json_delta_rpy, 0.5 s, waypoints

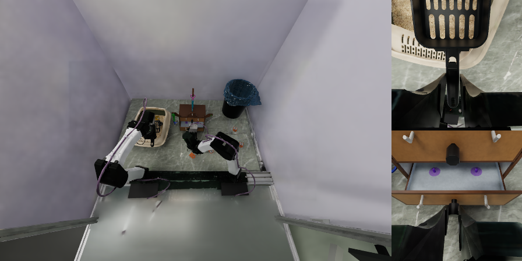R 354 -14 59, 96 -2 -28, -2 -100 -1, 17. L 248 262 157, 40 7 -91, 11 -99 -3, 21. Camera -164 2 957, 50 -5 -86, -2 -100 4

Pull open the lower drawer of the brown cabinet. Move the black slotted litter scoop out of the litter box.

{"right": {"position": {"x": -55.2, "y": 0.2, "z": 0.3}, "rotation": {"roll": -0.3, "pitch": 1.2, "yaw": -0.2}, "grip": 0.02}, "left": {"position": {"x": 10.2, "y": 0.1, "z": 30.1}, "rotation": {"roll": 2.0, "pitch": -13.5, "yaw": 0.8}, "grip": 0.12}}
